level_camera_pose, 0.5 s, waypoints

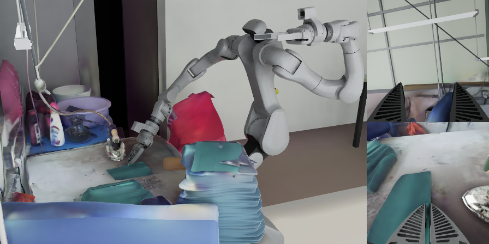R -278 934 1943, -50 75 -43, -52 13 84, 8. L 293 212 1440, -90 1 -43, -43 11 90, 119. Camera 956, 0 34 94, 100 0 0
R431733736450575457448513584008 L573553610410501457457511590119

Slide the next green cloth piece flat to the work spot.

R429733737449575458448512584000
